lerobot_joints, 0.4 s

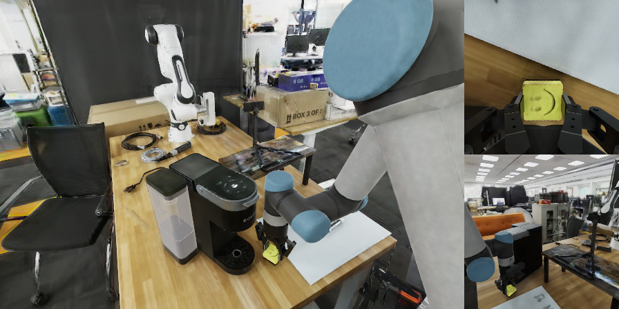R joints -195 -56 131 -165 -90 65, 461 16 34, 0 0 -100, -98 -17 0, 44. Camera 156 415 682, 68 -54 -49, -63 -77 -3
{"j1.pos": -194.7, "j2.pos": -55.6, "j3.pos": 130.6, "j4.pos": -164.9, "j5.pos": -90.1, "j6.pos": 65.2, "grip.pos": 52}

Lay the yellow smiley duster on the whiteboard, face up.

{"j1.pos": -194.8, "j2.pos": -58.0, "j3.pos": 130.8, "j4.pos": -162.9, "j5.pos": -90.1, "j6.pos": 65.2, "grip.pos": 5}
